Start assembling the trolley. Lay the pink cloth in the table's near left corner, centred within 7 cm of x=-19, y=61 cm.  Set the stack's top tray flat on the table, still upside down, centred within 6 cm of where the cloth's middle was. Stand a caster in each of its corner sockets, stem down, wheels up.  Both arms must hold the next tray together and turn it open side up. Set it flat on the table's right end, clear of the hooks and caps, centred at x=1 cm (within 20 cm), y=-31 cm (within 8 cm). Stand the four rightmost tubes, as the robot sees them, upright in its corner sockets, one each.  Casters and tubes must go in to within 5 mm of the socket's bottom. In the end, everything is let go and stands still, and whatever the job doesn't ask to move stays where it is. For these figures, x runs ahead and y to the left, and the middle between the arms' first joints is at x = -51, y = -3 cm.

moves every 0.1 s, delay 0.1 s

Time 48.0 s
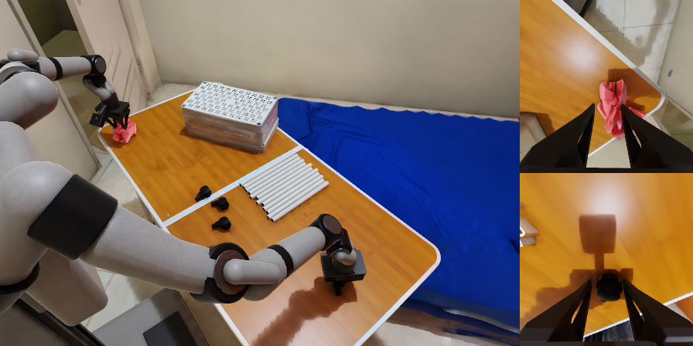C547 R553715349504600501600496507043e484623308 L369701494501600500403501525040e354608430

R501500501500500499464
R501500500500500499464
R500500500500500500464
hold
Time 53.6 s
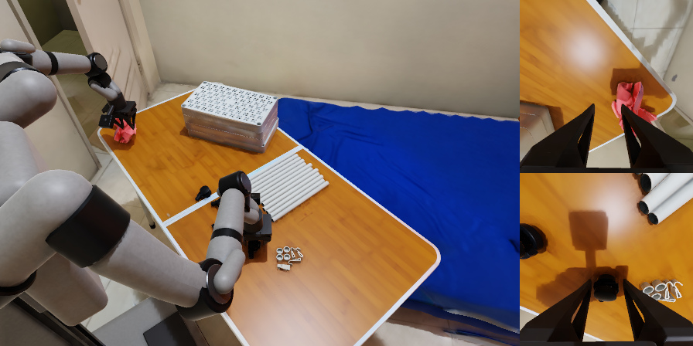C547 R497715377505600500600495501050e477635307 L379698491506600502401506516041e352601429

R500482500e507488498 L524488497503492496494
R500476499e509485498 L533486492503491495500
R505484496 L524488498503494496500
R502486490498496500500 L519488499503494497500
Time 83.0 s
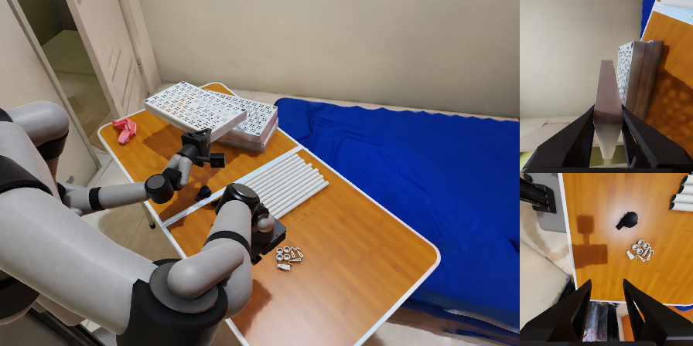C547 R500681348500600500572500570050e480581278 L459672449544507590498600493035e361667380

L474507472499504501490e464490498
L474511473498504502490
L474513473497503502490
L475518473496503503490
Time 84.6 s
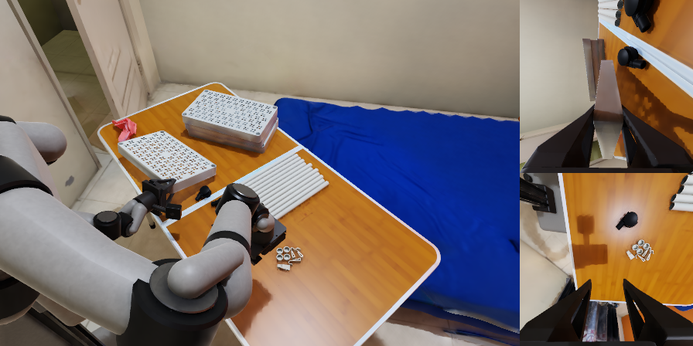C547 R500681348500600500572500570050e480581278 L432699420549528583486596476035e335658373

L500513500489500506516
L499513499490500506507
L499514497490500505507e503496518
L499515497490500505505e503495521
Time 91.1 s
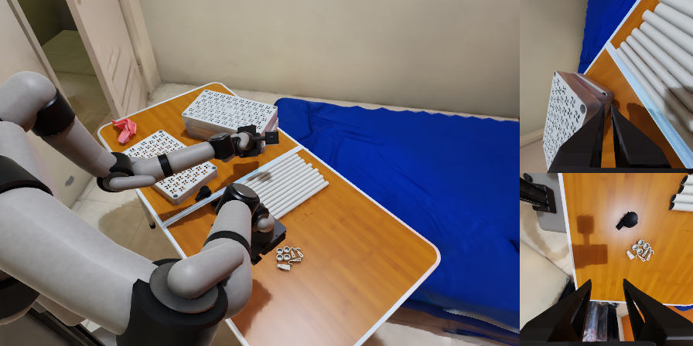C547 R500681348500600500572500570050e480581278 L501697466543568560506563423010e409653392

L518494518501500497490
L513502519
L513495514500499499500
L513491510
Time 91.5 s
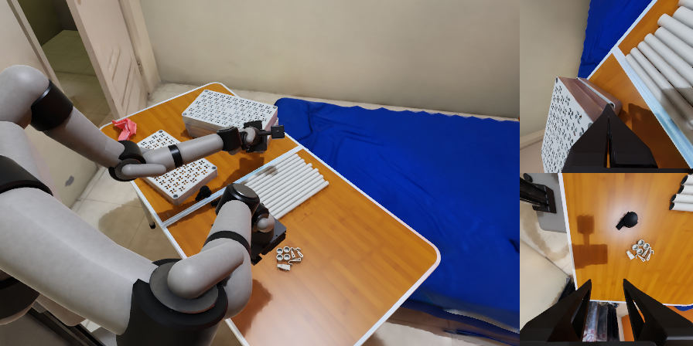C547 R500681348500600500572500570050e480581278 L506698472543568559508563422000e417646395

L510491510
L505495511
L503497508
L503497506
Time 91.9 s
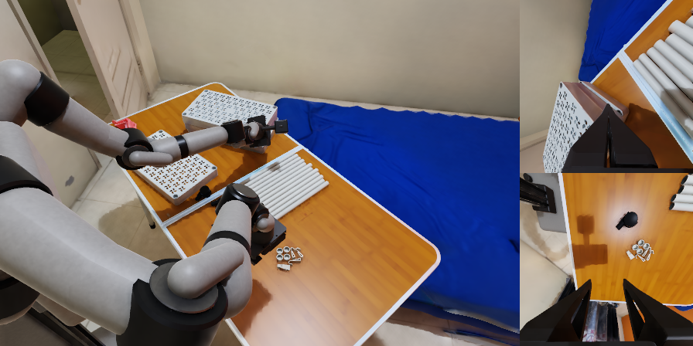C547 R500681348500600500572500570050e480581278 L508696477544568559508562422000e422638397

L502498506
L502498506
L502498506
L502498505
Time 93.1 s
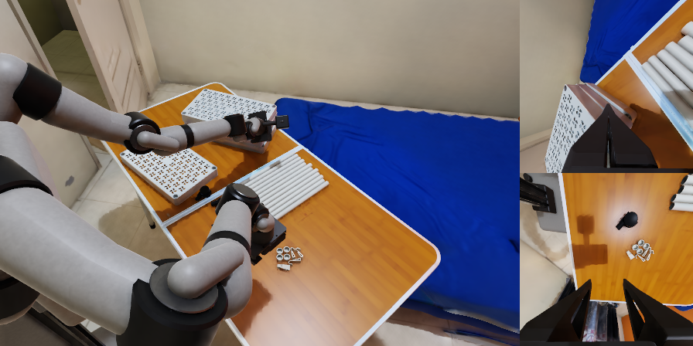C547 R500681348500600500572500570050e480581278 L509694480544567560509563423000e428628399

hold
hold
L495503503
L494502502
L489503504
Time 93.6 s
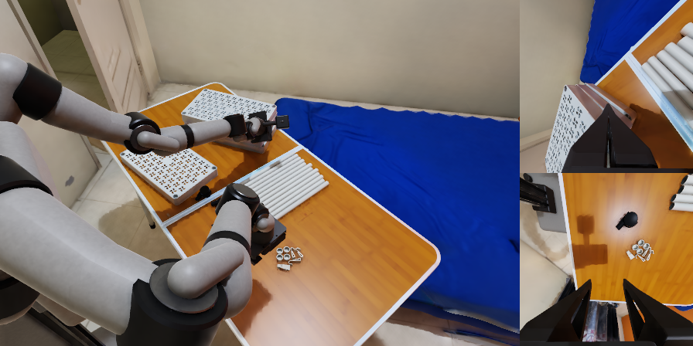C547 R500681348500600500572500570050e480581278 L509694481544566560509563423000e427630398

L484507501e476541492
L478513499
L477513497
L480511495
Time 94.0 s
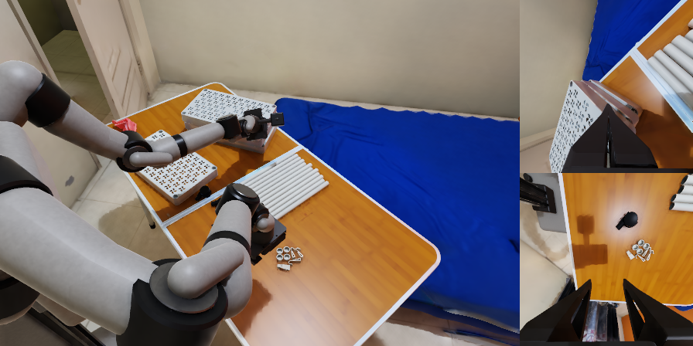C547 R500681348500600500572500570050e480581278 L505692482546565561510564424000e420642396

L479512495
L479511496
L479511496
L481512496
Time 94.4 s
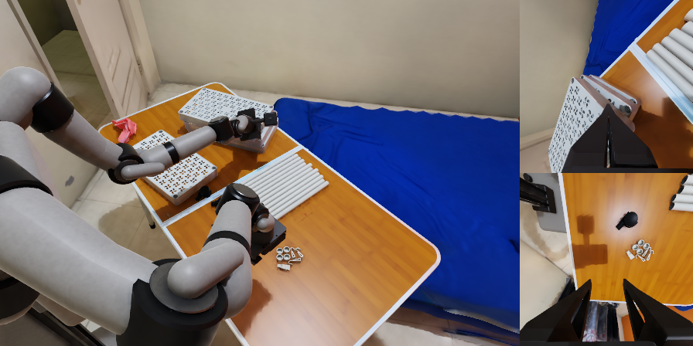C547 R500681348500600500572500570050e480581278 L500692481547565561511564424000e414649394

L484512496
L489513496498500502500
L489513496498500502500
L489512495498500502500
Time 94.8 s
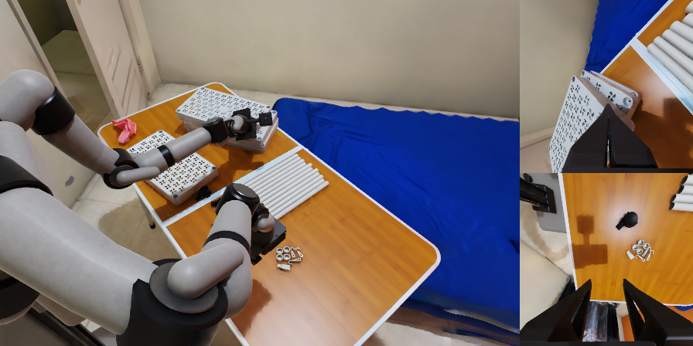C547 R500681348500600500572500570050e480581278 L497692481547564561511564424000e411653393

L488512495498500503500
L488513495498499503500
L488513495498499502500
L490513495498499502500
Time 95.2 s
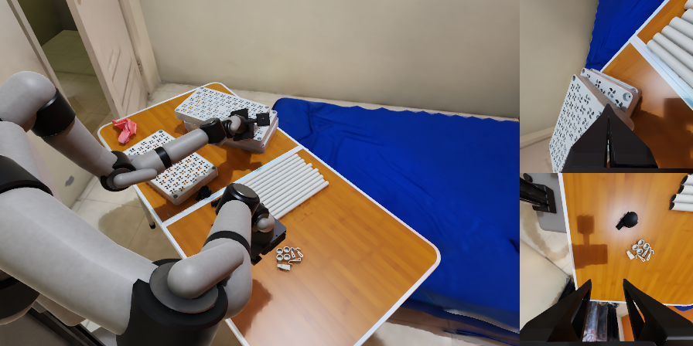C547 R500681348500600500572500570050e480581278 L495691481547564561511564424000e409654392

L492513496497500503500
L493513496497500503500e494502503
L493513496497500502500
L493513497
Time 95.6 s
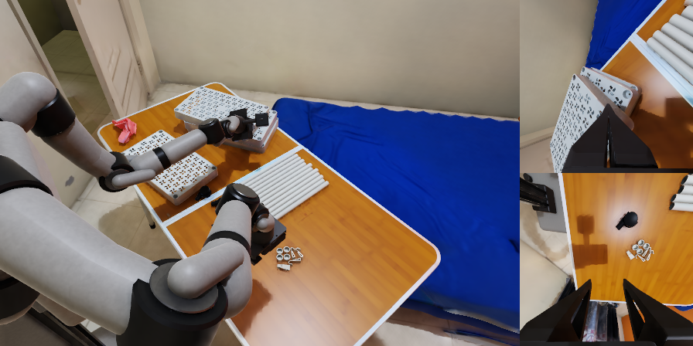C547 R500681348500600500572500570050e480581278 L494691481546564561510565424000e407655392

L494513497
L495512496
L495512496
L494512497
L494512497
L494512497
L494511497
L494511497
L494512497
L494512497
L494511497
L499509495500499503500
L503507493501498504500
L506506492500499504500
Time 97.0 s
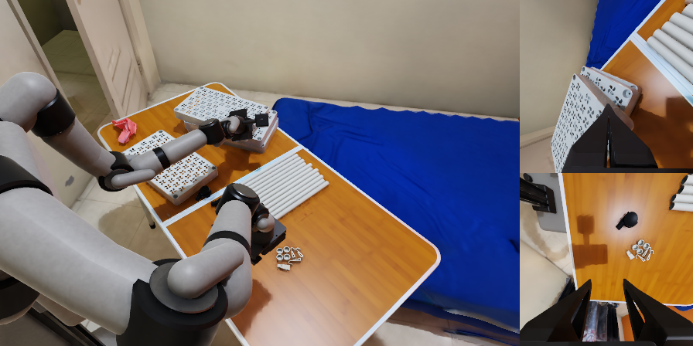C547 R500681348500600500572500570050e480581278 L494692480545564562509566425000e407655393

L506503494
L504500500506499507500
L503500502512498512500
L504499503516497513500
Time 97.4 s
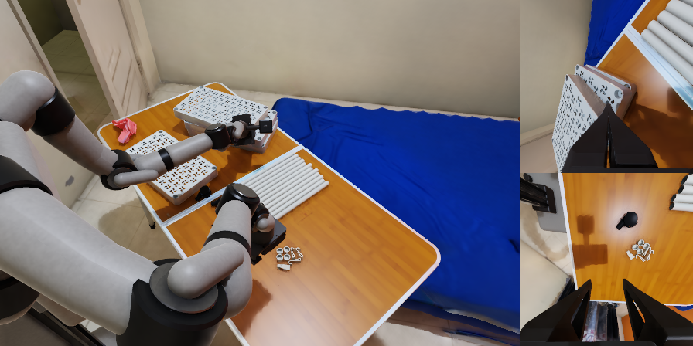C547 R500681348500600500572500570050e480581278 L494696478537566565504569427000e411652393

L506493505516497512500
L509489505516498512500
L510489505515499512500
L510488504510500505500
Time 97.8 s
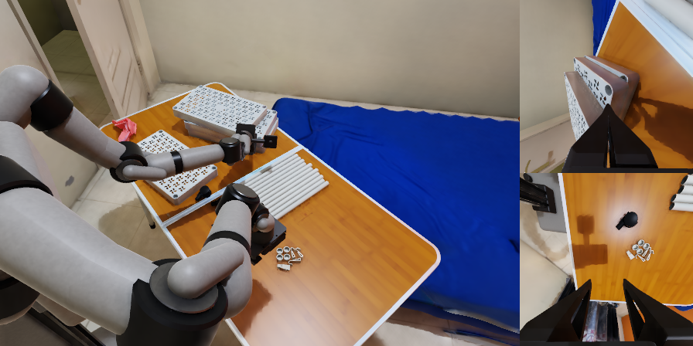C547 R500681348500600500572500570050e480581278 L492700479518556581489583445000e420644393

L511487502504500500500e514480504
L509486504502501497500e506490503
L508490502e501496503
L507488505e501497501
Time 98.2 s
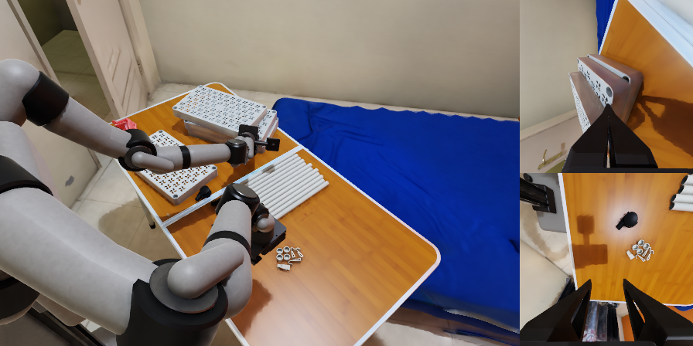C547 R500681348500600500572500570050e480581278 L494699479518554582488584447000e425638394

L503492505
L507491501
L506494500
L503496501
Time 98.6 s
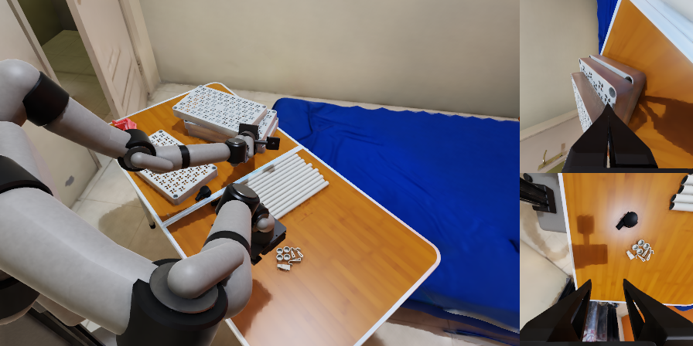C547 R500681348500600500572500570050e480581278 L493699479518554582488584448000e424638395

L502497501
L502497501
hold
hold
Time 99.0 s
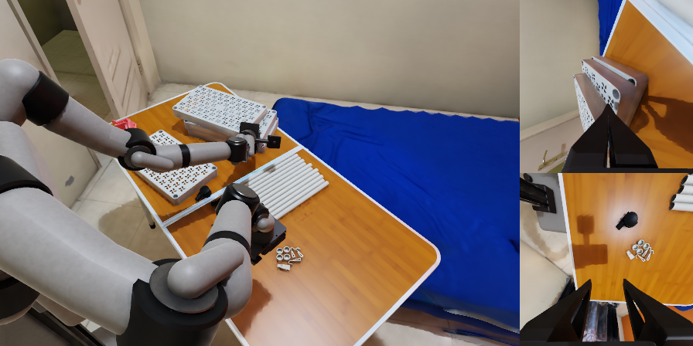C547 R500681348500600500572500570050e480581278 L494697480518553583489585448000e424638395

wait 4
L493499504
L486499507
L481499508
L475509503499498503500
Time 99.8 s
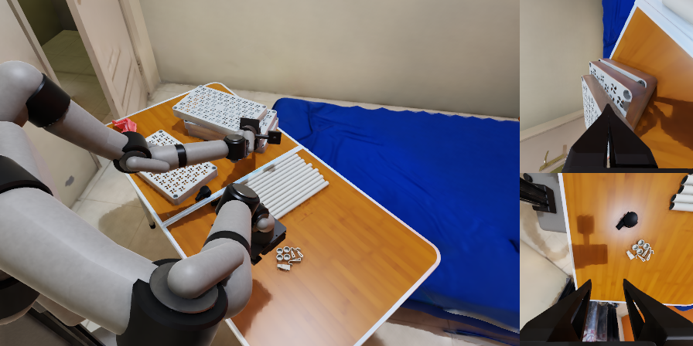C547 R500681348500600500572500570050e480581278 L494693482521551584491586450000e420642396

L477512497498499503500
L481508496
L482505498
L484505497
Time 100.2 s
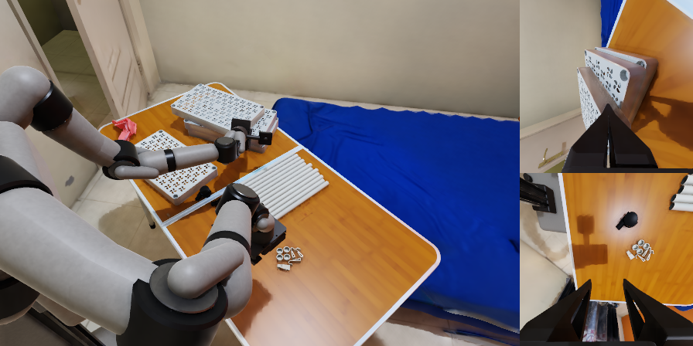C547 R500681348500600500572500570050e480581278 L487695482519552583489585449000e411649397

L487505497
L492505497
L492505498
L493504497
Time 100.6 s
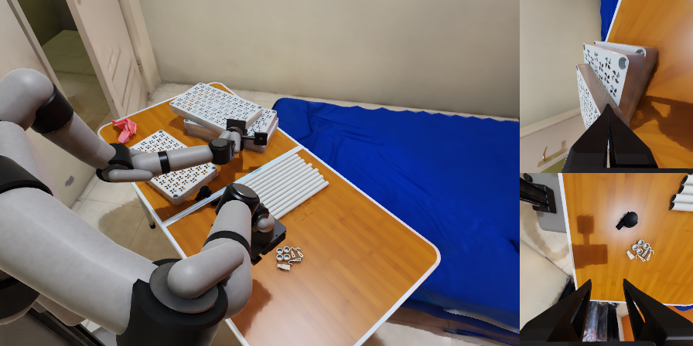C547 R500681348500600500572500570050e480581278 L483695481519552583489585449000e407652397

L491504497
L491504497
L491505497
L494505497
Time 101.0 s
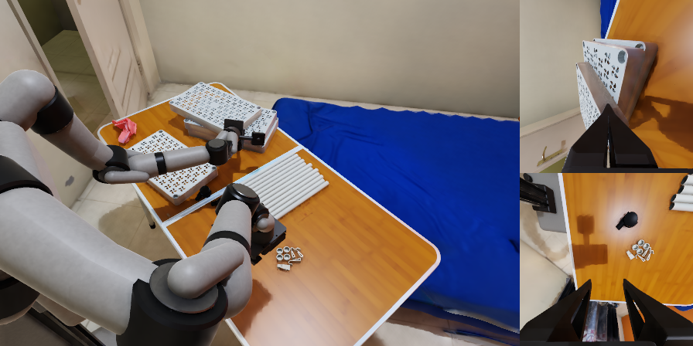C547 R500681348500600500572500570050e480581278 L481695481519552583489585449000e404653397

L496505497
L498504497
L498503497
L498503497
L498503497
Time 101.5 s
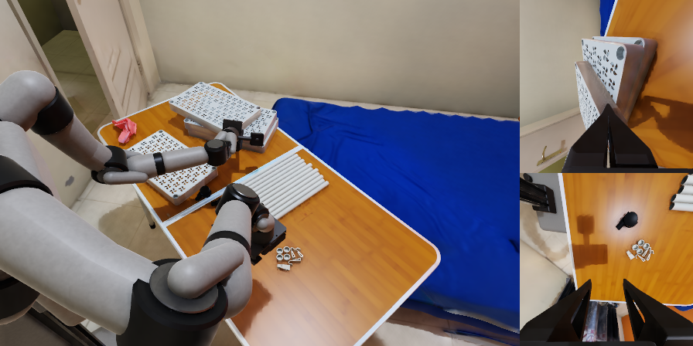C547 R500681348500600500572500570050e480581278 L480696481519552583489585449000e403654397

L499503498
hold
hold
hold
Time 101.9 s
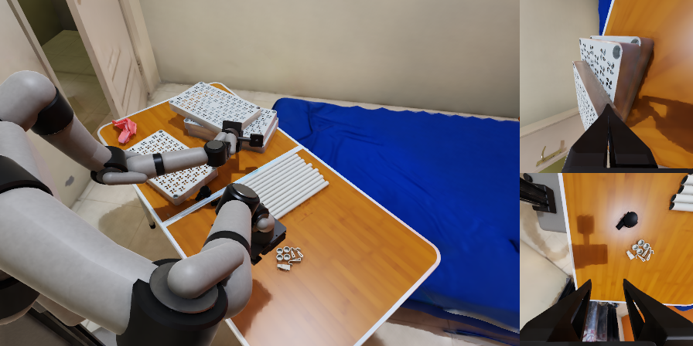C547 R500681348500600500572500570050e480581278 L480696480518553583489585448000e402654397

L494500500
L489500501
L488501496500500500514
L491502492500500500508
L494501486504496500524
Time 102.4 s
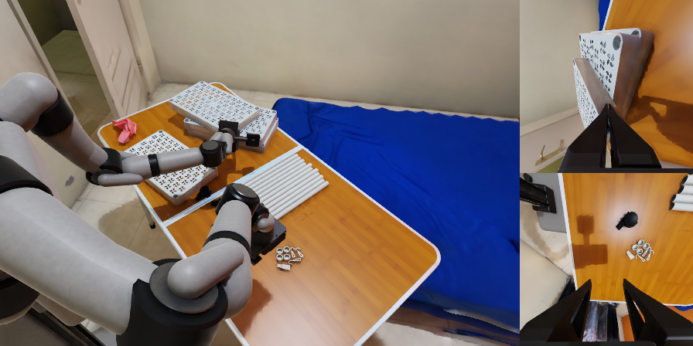C547 R500681348500600500572500570050e480581278 L477696479519553582489585448005e399656397

L494499488507492500516
L500497490506494499511
L498499494505494499521
L493496498507492500520
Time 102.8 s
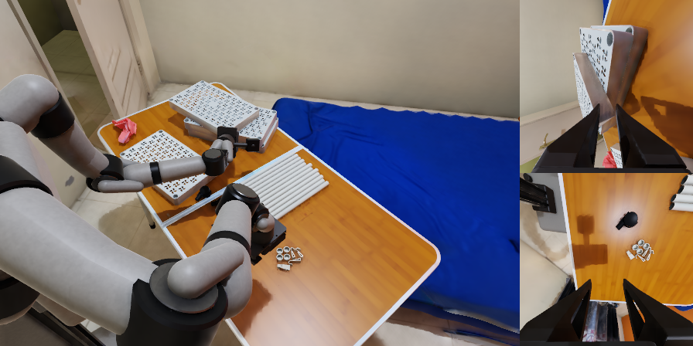C547 R500681348500600500572500570050e480581278 L475696475512548587494588452029e401657393

L492499498507492500511
L496499499504495499500
L496499500504495499520
L494497500506494499520
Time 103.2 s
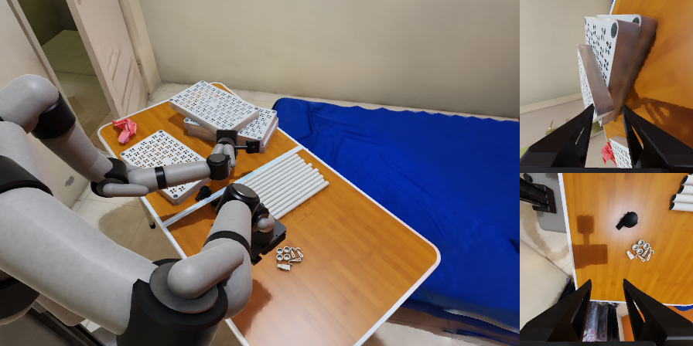C547 R500681348500600500572500570050e480581278 L473696474505542591498591458048e405657389

L493498499506493500512
L494499498505493500500
L496499499503495500500
L499498500
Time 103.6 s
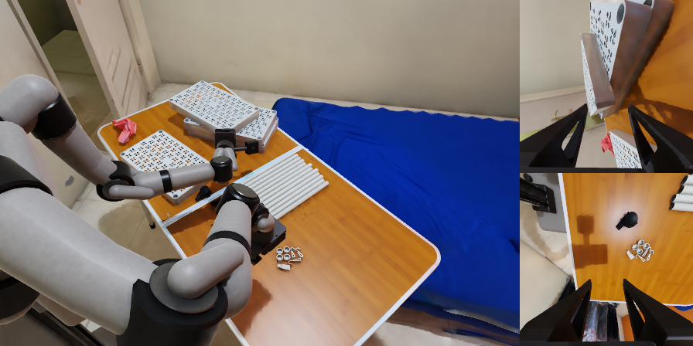C547 R500681348500600500572500570050e480581278 L470696473497535593501593465063e409656386

L500498501
L499498502
L499498502
hold
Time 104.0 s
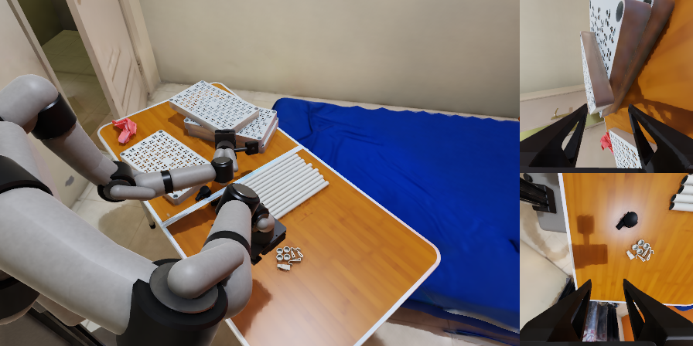C547 R500681348500600500572500570050e480581278 L470696473496535594501594465063e410656385

hold
hold
L497500508500497500500
L495500515500495500500
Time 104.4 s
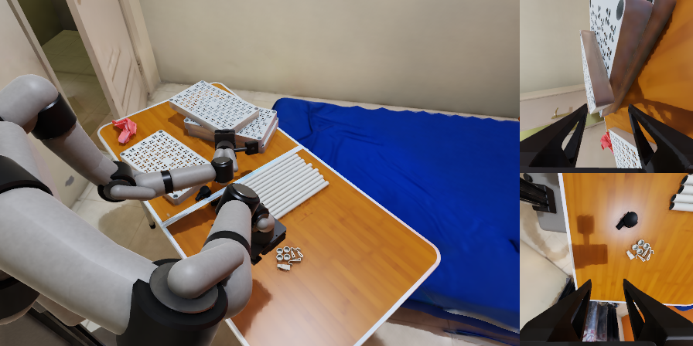C547 R500681348500600500572500570050e480581278 L469697474494535594501594465063e411655386

L498498514500496499500
L505495510
L505497509
L500499510
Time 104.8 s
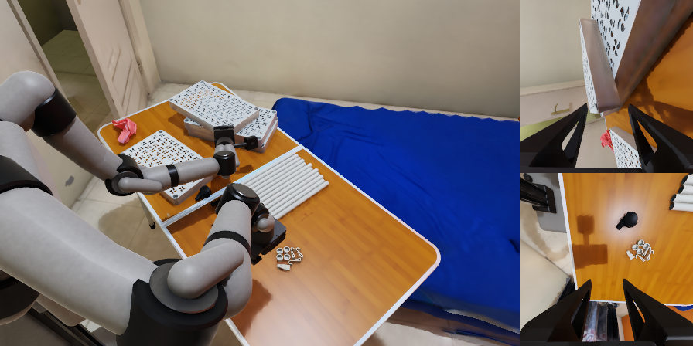C547 R500681348500600500572500570050e480581278 L468696479490535593503594465063e415652387

L500499506
L501498505
L500499506e505497498
L500499508e506496499
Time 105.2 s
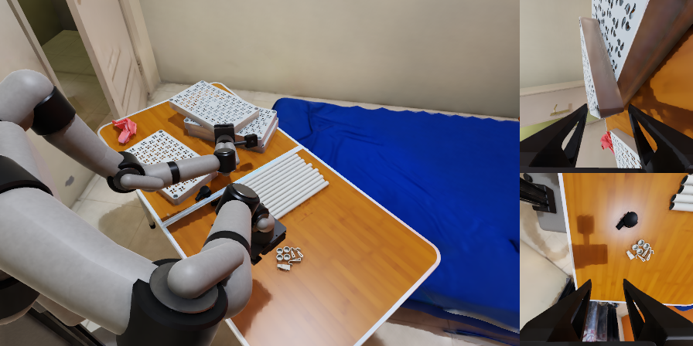C547 R500681348500600500572500570050e480581278 L467696481490535593504594465063e416651389

L501500506
L504501504
L502498504
L502498503
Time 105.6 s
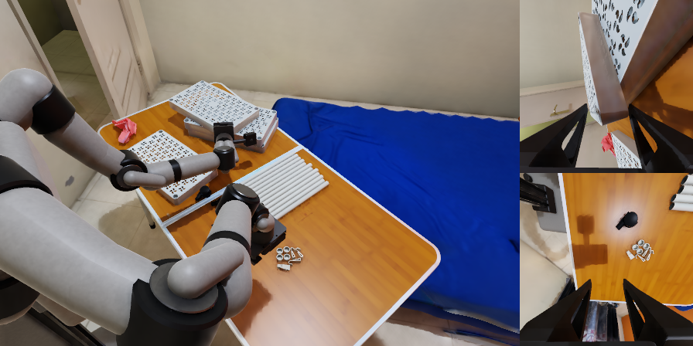C547 R500681348500600500572500570050e480581278 L467696484490535593503594465063e418649389

L502499501
L502499501500500499460
L502499500500500500460
L502499500500501500460
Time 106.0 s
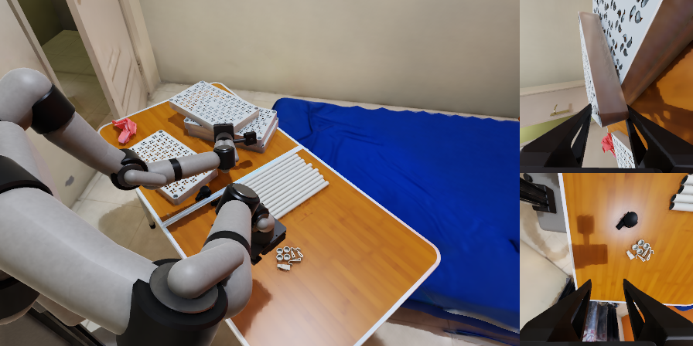C547 R500681348500600500572500570050e480581278 L467696484490534594503594466047e418649389

L501502500499501500460
L500504499499500500460
L499505498499500500460
L499504498499500500460
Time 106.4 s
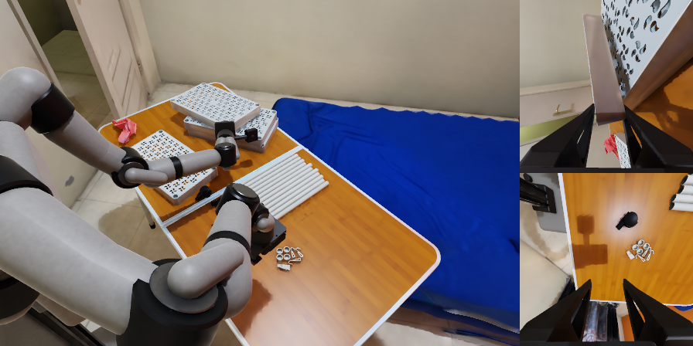C547 R500681348500600500572500570050e480581278 L468693485491532594504595468041e418648390

L500504498
L499505498
L500504498
L499504498
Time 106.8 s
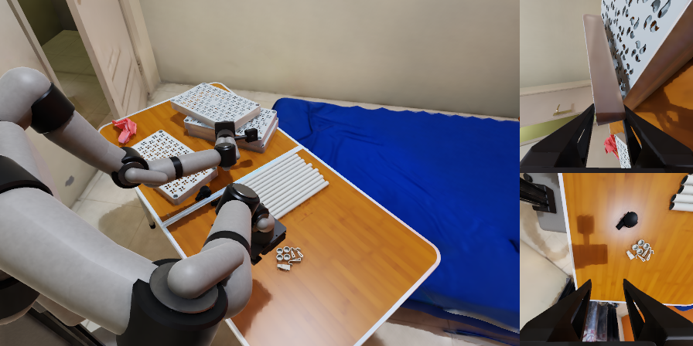C547 R500681348500600500572500570050e480581278 L468693485491532594504595468041e418648390

L499504498
L499504498
L499504498
L500503498
L500503498
L499503499
L499503499
L500503498
L499503499
L499503499
L500503499
L500503499
L500503499
L500491498507500501490
L500480496515500501490
L500469498521500502490
L501458503524500502490
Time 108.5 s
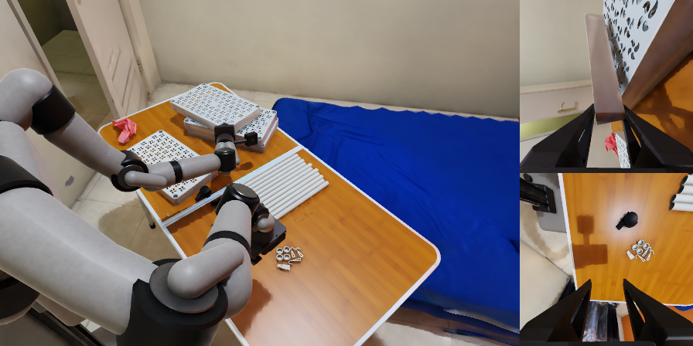C547 R500681348500600500572500570050e480581278 L468693482490525596503597476039e419649387

L504462506518500502462
L506473504511500500465
L506478507508500500466
L507475508509500500466
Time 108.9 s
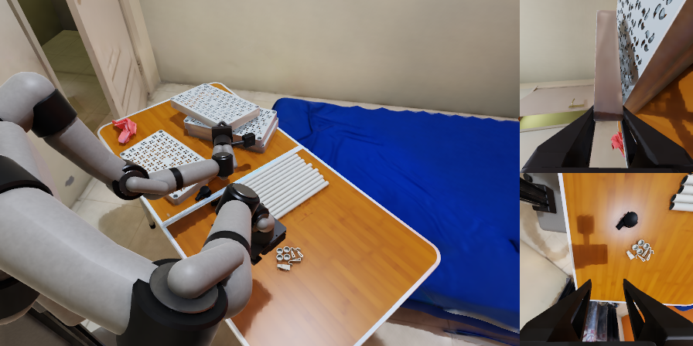C547 R500681348500600500572500570050e480581278 L466689481490514599501599486035e420651383

L505482506507499500490
L505485505506500500490
L504487504506499500490
L503492503504499500490
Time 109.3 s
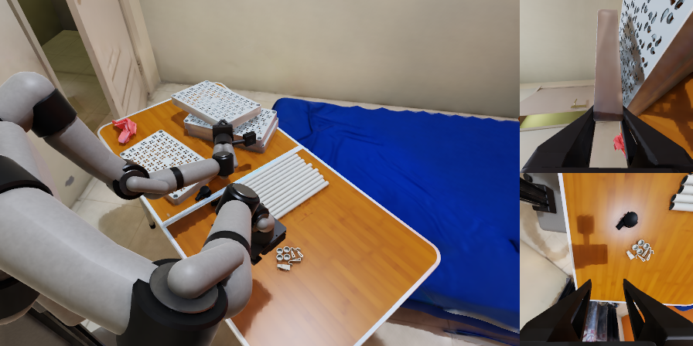C547 R500681348500600500572500570050e480581278 L467687482491511599501599489035e420651383

L499497502503498500490
hold
hold
hold
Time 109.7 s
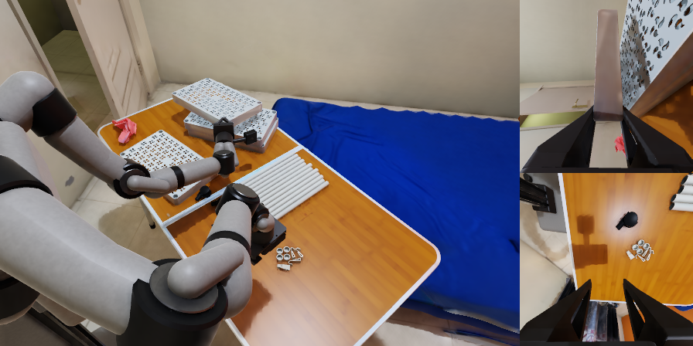C547 R500681348500600500572500570050e480581278 L468686482491510599501599490035e420650383

hold
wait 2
R501497515505497500500 L500499500500500500490
R502494530510495500500
R504492540513495500500
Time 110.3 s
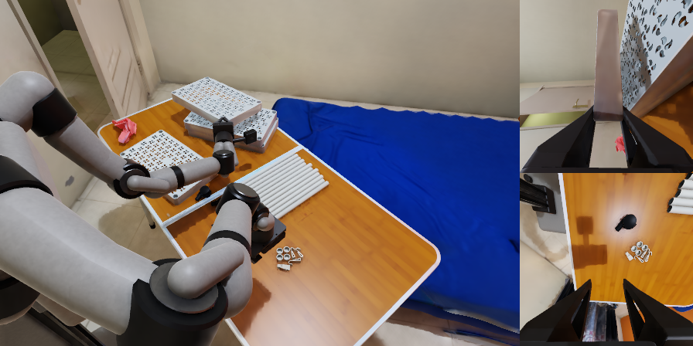C547 R501680351500600504570497571050e480582278 L467685483491509599501600491034e420650383

R501497525508497500500 L500503499
R499498524507497501500 L500502499
R501494531510496501500 L500502499
R501490540513495500500 L499502500
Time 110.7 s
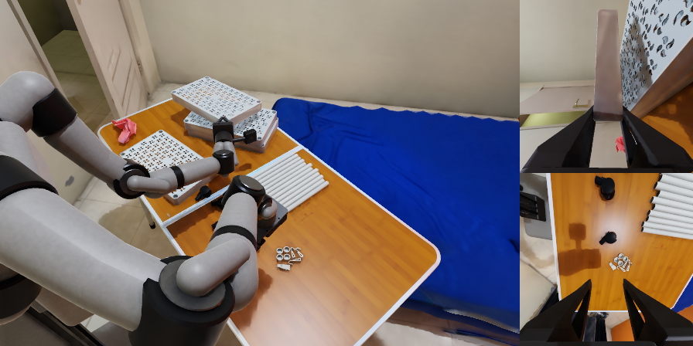C547 R502677362500599516566488574050e482584280 L467685482491509599501600491034e420650383

R500494524508497500500
R499495522508497501500
R500491529511496501500
R501487537513496501500
